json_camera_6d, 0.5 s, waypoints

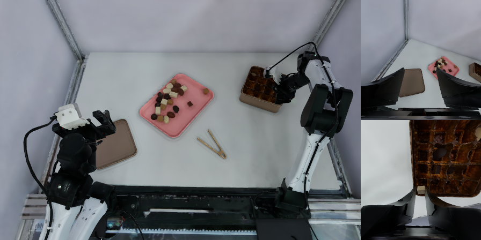R 416 -91 1062, -45 30 84, 41 -77 49, 21. L -274 -11 764, -20 -81 56, 95 -30 -8, 90. Camera 946, -1 -51 -86
{"right": {"position": [0.416, -0.091, 1.062], "rotation": [-0.797, -0.561, -0.224, 0.406, -0.771, 0.491], "gripper": 0.021}, "left": {"position": [-0.274, -0.011, 0.764], "rotation": [-0.234, -0.513, -0.826, 0.951, -0.298, -0.084], "gripper": 0.090}}

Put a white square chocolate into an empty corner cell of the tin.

{"right": {"position": [0.418, -0.091, 1.074], "rotation": [-0.802, -0.553, -0.227, 0.404, -0.781, 0.476], "gripper": 0.036}, "left": {"position": [-0.274, -0.011, 0.764], "rotation": [-0.234, -0.512, -0.827, 0.951, -0.298, -0.085], "gripper": 0.090}}
